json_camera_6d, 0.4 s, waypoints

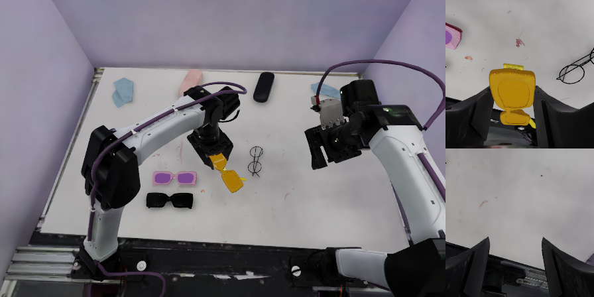R 279 31 678, -11 20 97, 94 -29 17, 64. L -16 36 767, 2 46 89, 83 -50 24, 47. Camera 778, 0 -49 -87
{"right": {"position": [0.279, 0.031, 0.678], "rotation": [-0.312, -0.938, 0.154, 0.944, -0.286, 0.167], "gripper": 0.064}, "left": {"position": [-0.016, 0.036, 0.767], "rotation": [-0.552, -0.734, 0.395, 0.833, -0.499, 0.237], "gripper": 0.047}}

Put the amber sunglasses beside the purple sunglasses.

{"right": {"position": [0.279, 0.031, 0.678], "rotation": [-0.313, -0.937, 0.157, 0.943, -0.286, 0.170], "gripper": 0.063}, "left": {"position": [-0.059, 0.028, 0.799], "rotation": [0.202, -0.852, 0.483, 0.979, 0.175, -0.101], "gripper": 0.001}}
